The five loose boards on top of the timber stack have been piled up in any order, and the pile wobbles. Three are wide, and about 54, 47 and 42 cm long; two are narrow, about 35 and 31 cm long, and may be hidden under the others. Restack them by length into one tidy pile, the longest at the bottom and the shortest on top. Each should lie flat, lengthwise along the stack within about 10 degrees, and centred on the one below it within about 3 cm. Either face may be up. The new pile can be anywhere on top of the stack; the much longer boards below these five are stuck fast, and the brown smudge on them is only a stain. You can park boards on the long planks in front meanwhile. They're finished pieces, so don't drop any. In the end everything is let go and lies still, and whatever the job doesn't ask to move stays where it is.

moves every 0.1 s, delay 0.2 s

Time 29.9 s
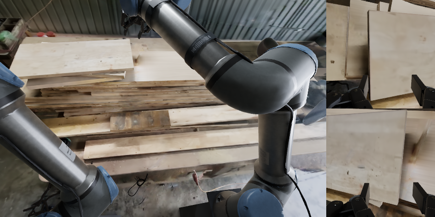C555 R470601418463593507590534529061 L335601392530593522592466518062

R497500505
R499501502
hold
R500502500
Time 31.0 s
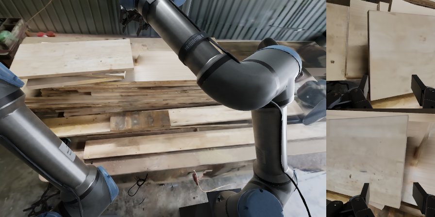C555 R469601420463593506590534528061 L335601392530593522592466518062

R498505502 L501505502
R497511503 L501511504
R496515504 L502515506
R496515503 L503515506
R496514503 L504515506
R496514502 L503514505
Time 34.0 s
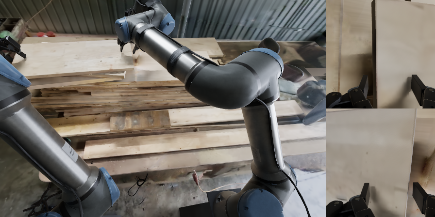C555 R461630425463593506590534528061 L340632400531593522592466517062

R494498497 L507497503
R494498497 L506497503
R494497496 L506497503
R494497496 L506496502
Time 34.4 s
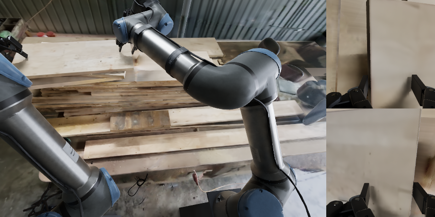C555 R460630425464593506590533527062 L341632400530593522592466517062

R494495496 L507494502
R493493496 L507492502
R493487496 L507487503
R493482497 L506483503
R493480497 L506481503
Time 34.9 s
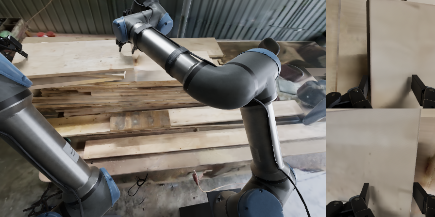C555 R460629425464593506590533527062 L341631400530593522592466518062

R493486497 L507487503
R493493496 L507492503
R493498496 L507496502
R493498496 L507497502
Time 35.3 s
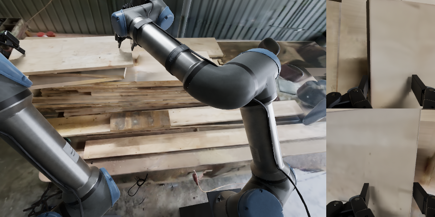C555 R460625425464593506590533527062 L341627400530593522592466518062

R493497496 L507497502
R493497496 L507497503
R493497496 L506496503
R493496496 L506496503
R493496496 L507497502
R493496496 L507498502
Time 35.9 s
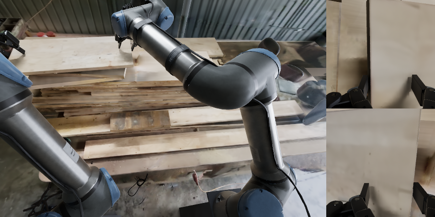C555 R460625425464593506590533527062 L341626400530593522592466518062

R493496496 L507498502
R493496496 L506497503
R493496496 L506497503
R499496497 L512495504
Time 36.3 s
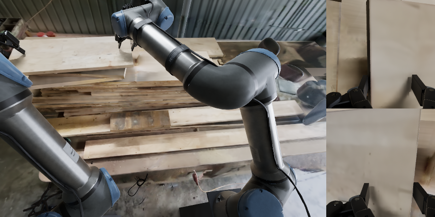C555 R460625425464593506591533527062 L341627400530593522592466518062

R505495498 L518493504
R504495498 L518493504
R505493498 L518493505
R506493498 L519495505
R511493498 L524494506
R510492498 L524494505
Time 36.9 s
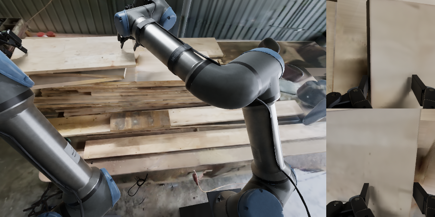C555 R464625426465593506591533527062 L345626401530593522592466518062

R510492498 L523494506
R510492499 L523494505
R510492499500500501500 L523494506
R510492499 L524494505500501500500
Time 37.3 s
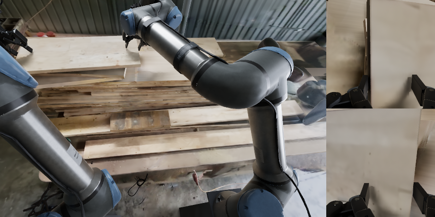C555 R470624426465593506591533527062 L351625402530593522593466518062

R511492498 L524494506
R510493498 L524494505
R510494498 L523495505
R510495499 L523496504
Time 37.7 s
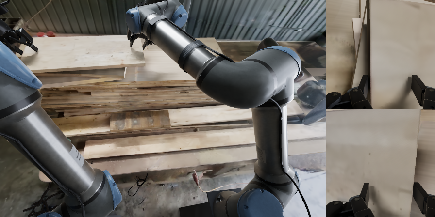C555 R476623427465593506591532526062 L357624403529593521593467518062

R511495499 L524496505
R511495499 L524496505501501499500
R510495498 L524496505
R511495499 L524497505
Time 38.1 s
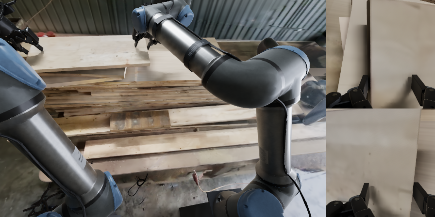C555 R482623428465593506591533526062 L363623404529593521593467517062

R511495499 L524496505
R510495499 L523496505
R509495498500500502500 L523496505
R509495499 L523497505501502499500
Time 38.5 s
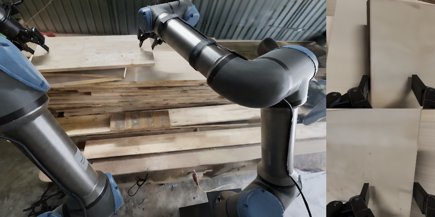C555 R488623428465593506591533526062 L368623405529593521593467517062

R510495499 L524497505
R511495499 L524496505
R511495499 L524496505
R511495499 L524496504
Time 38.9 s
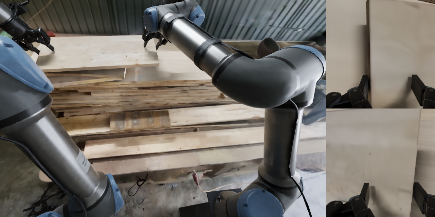C555 R494623429464593506591533525062 L374624406530593521593467516062

R511495500 L524497504
R510495499 L523496504
R510496499 L523496505
R510496498 L523496505
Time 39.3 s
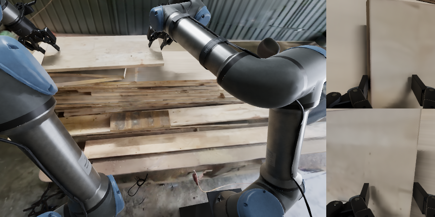C555 R499623430464593506591533525062 L380623407530593521593467516062

R511496499500500501500 L524497505
R510495500 L524497504
R511495500 L524497504
R511495499 L524496504
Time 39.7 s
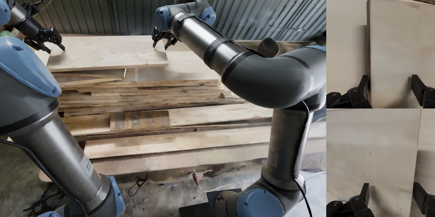C555 R505623430464593506591533525062 L386623408530593521593467516062

R511496498 L524496504
R509496498 L523496504
R509496499 L523497504500502499500
R510495499 L523497504
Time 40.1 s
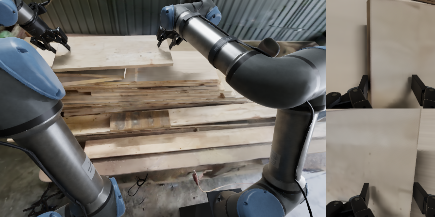C555 R511623431465593506591533524062 L391623409530593521593467516062

R511496499 L524497504
R511496499 L524498504
R511496499500500501500 L524496504
R511495499 L524496504
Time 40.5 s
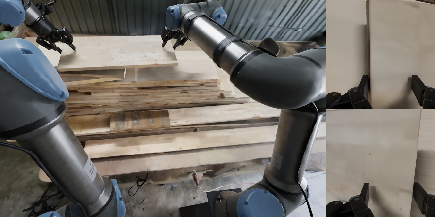C555 R517623431464593506591533525062 L397623410530593520593467515062

R510496499 L524496504
R509496500 L523497503
R509496499 L523497503
R510495499 L523497503
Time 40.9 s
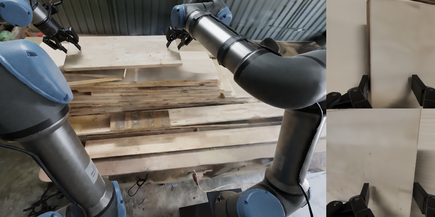C555 R523623432465593506591533524062 L403623411530593520593467515062

R511495499 L524496504
R510496499 L524496504
R511496499 L524496504
R510496499 L524497503
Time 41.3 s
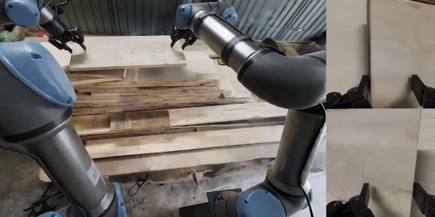C555 R529623433465593506591533524062 L409623412530593520593467515062

R511496500500500501500 L524497503
R509496499 L523497503501502499500
R509496499 L523496503
R510496499 L523496503
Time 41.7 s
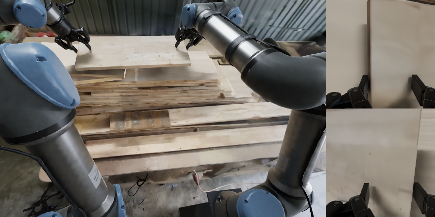C555 R534623433465593506592533523062 L414623413530593520593467515062

R511496500 L524496503
R511496500 L525496504
R511496500 L524496503
R510495500 L524496503
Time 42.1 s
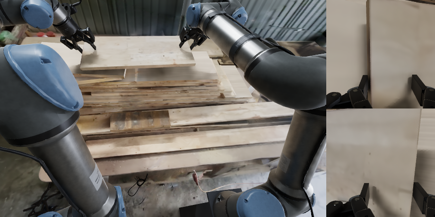C555 R539623434465593506592533523062 L419623414530593520593467514062

R510495500 L524497503
R509495500501500501500 L523497503
R509495500 L523497503
R510495500 L523497503
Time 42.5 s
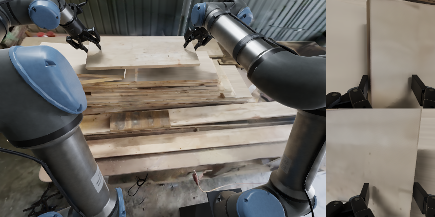C555 R546623434465593506592533523062 L426623415530593520593467514062

R511496500 L525497503
R511496500 L524497503
R510495501 L524497503
R510495501 L524498503
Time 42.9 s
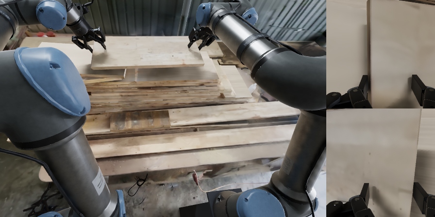C555 R552623435465593507592533522062 L432623416530593520593467514062

R510496501 L524498504500502499500
R509498500 L522498503
R509497501500500502500 L523497503
R509497501 L523498502
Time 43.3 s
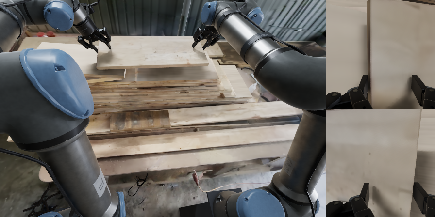C555 R558623435465593507592533523062 L438623417531593520593467513062

R510497501 L524498503
R510498501 L523498504
R511498501 L524498504
R510498501 L524497504
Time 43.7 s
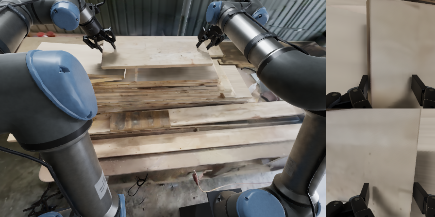C555 R563622436464593507592533522062 L443623418531593519593467513062

R510497501 L524497503
R509497501 L522497503
R509497501 L523497503
R510498501500500501500 L523497503
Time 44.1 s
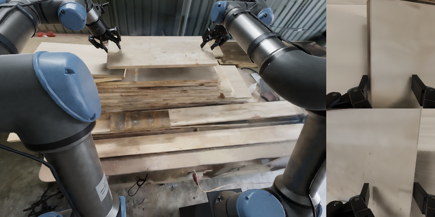C555 R569622437464593507592533522062 L449623419531593520593467513062

R510498501 L524497503
R510498501 L524498503501502499500
R510497501 L524498503
R511497502 L524497503
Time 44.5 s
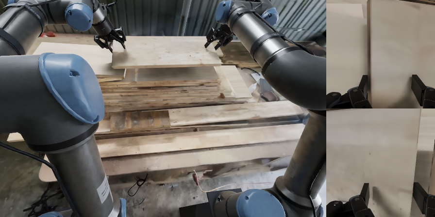C555 R575623437465593508592533521062 L455623420531593519593467513062

R511497502 L524497503
R509498501 L522497503
R509498501 L522498503
R509498501 L523497503
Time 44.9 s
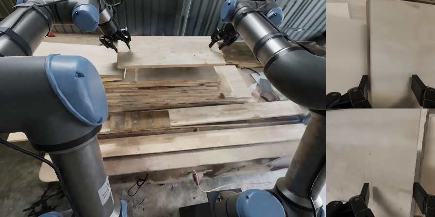C555 R581622438465593508592533521062 L461623421531593519593466512062

R511498502 L524497503
R510498501500500501500 L524497503
R510498501 L524497503
R510498501 L524497503
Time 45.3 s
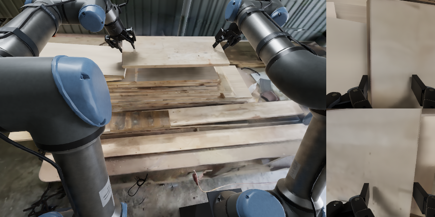C555 R587622438465593508592533521062 L466623422531593520594467512062

R511497502 L524497503
R509497502 L523497503
R509498502 L523498502500502499500
R509499501 L522498502
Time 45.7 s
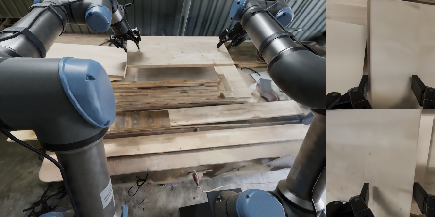C555 R592622439465593508592533521062 L471623423531593520593467512062

R509503501 L522502502
R508506502 L521505502
R507508502 L521508502
R507508502 L520508501
